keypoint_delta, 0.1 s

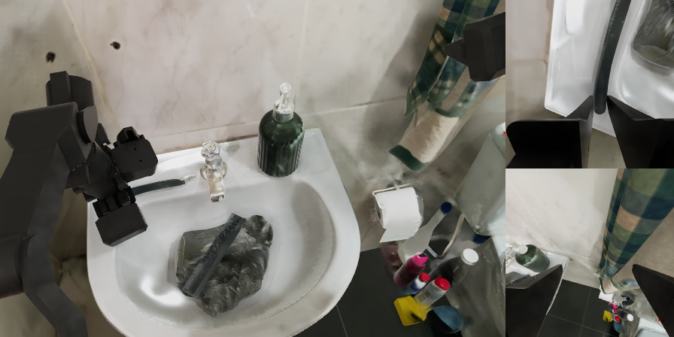R 289 315 403, -34 69 65, 89 1 46, 86. L -224 553 309, -4 97 23, 47 23 -86, 14. Camera 579, 0 84 55, 100 0 0

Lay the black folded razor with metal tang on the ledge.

R500500500500500500500500500 L501504502495498507502501494
